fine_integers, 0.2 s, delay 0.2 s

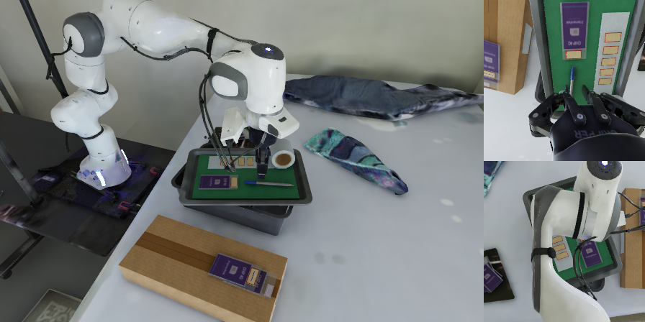R 663 -78 176, -1 2 -100, -27 96 3, 35. Camera 805 -671 714, -25 73 -64, 95 32 0
66286,-7773,17610,4349,-31047,-394,3519

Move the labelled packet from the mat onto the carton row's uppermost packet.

59982,-9871,17773,4808,-31032,21,6742
